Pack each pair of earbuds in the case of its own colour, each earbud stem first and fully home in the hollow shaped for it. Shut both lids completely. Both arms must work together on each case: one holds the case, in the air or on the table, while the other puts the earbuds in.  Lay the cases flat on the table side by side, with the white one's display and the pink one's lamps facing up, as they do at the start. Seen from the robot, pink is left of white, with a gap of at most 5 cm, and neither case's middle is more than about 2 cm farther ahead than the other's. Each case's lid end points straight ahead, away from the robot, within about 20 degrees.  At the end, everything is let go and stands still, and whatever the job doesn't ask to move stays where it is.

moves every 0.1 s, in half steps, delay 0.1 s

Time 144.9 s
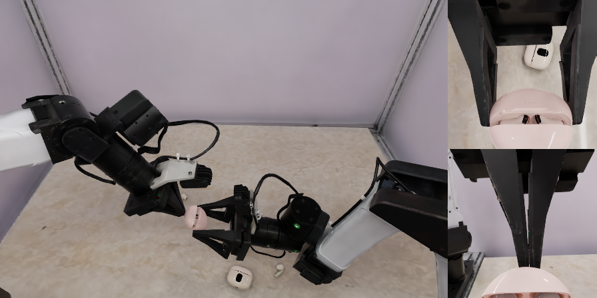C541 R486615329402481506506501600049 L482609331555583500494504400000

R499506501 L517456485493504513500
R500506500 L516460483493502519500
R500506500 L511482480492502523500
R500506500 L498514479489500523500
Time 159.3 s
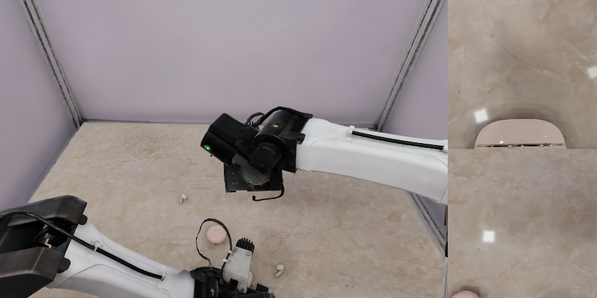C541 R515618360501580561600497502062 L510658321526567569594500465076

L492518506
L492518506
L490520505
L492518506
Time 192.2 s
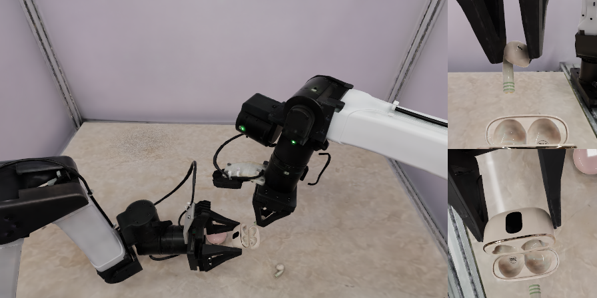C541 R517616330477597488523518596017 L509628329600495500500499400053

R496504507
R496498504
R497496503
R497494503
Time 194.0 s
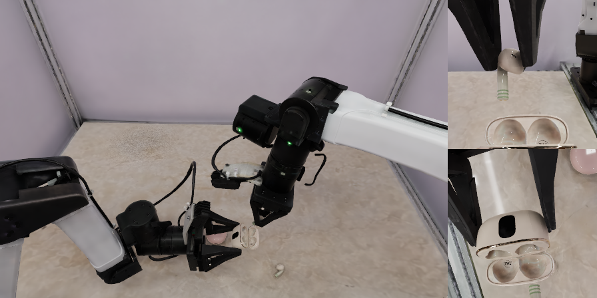C541 R517617331477597489524517596017 L508628329600495500500499400053

R484532496
R486536492
R488534489
R493528490
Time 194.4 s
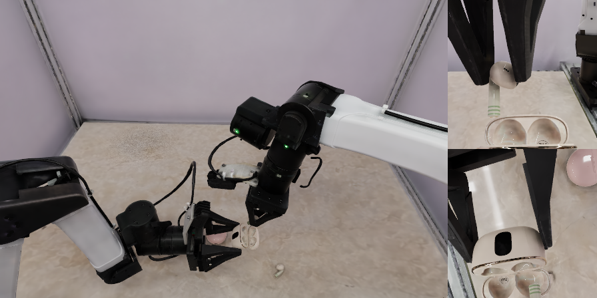C541 R514618331474596491523516596017 L508628329600495500500499400053

R498530490494502495500
R501528490496502493500
R504528490494500492500
R505528489494500492500
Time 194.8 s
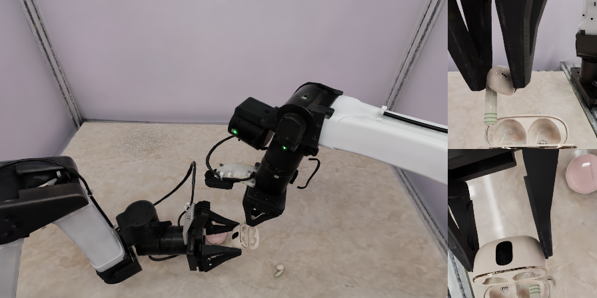C541 R513618332473596491524516596017 L508628329600495500500499400053

R507528490494500492500
R507526490496500493500
R503516494
R500506497
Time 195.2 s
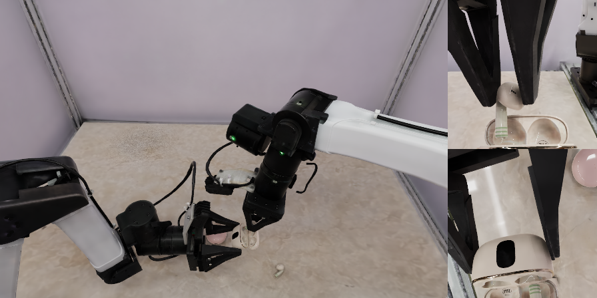C541 R514621330476596489524517595017 L508628329600495500500499400053

hold
hold
hold
hold
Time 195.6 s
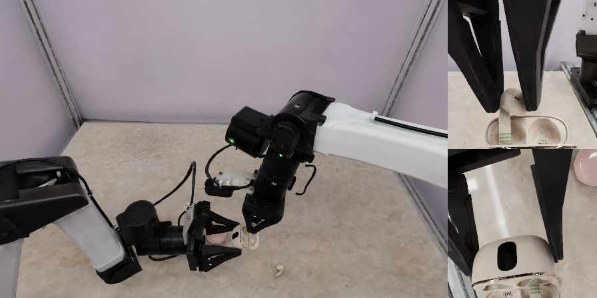C541 R513622330476597489524517595017 L508628329600495500500499400053

R499500501
R497504500
R494506500
R492508500
R493508499
R496508499
R500506506
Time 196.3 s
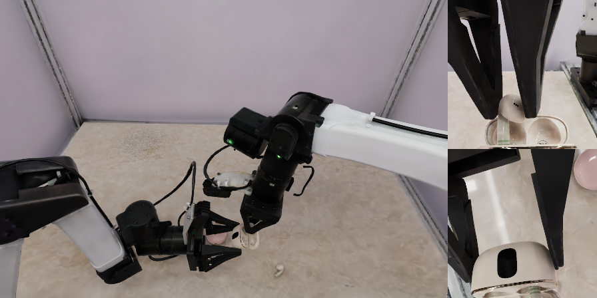C541 R512622330476596489524517596017 L508628329600495500500499400053

R503504511
R506504514
R505506515
R505504513
R505504513
R506502511
R505500510
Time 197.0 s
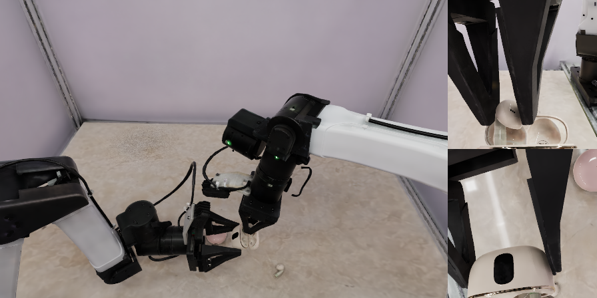C541 R512623331476597489525517595017 L508629328600495500500499400053

R506500508
R504498507
R503498503
hold
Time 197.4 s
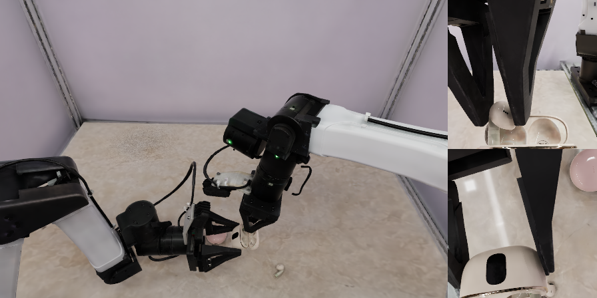C541 R512624332476597489524517596017 L508629329600495500500499400053

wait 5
R497502497
R493504496
R493504496
R489508495
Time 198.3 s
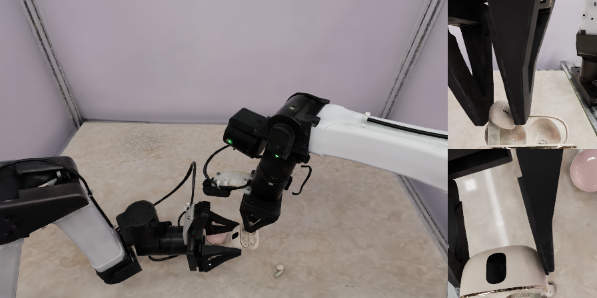C541 R512624332476596489524517596017 L508629329600495501500499400053

R484512493
R484512493
R486510495 L500496500
R489508498 L500494500
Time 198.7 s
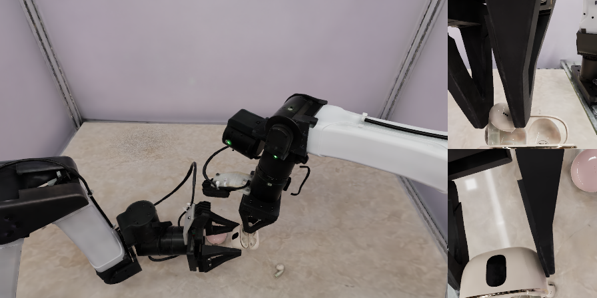C541 R512624332477597488524517596017 L508629329600496501501498400053

R489506498 L500494500
R489506498 L500494500
R490506496 L500494500
R491502497 L500496500
R497500497
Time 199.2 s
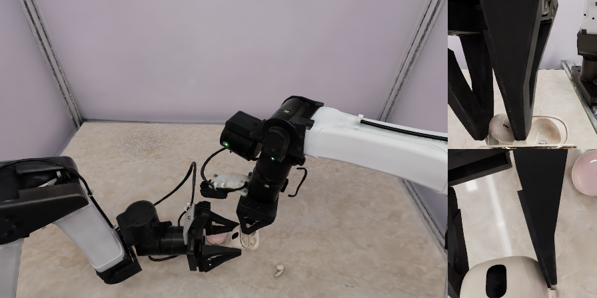C541 R511625332476596489524517595017 L508629329600496501501498400053

hold
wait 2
R503504497497500500500
R503508494494500500500
R501508496494500500514
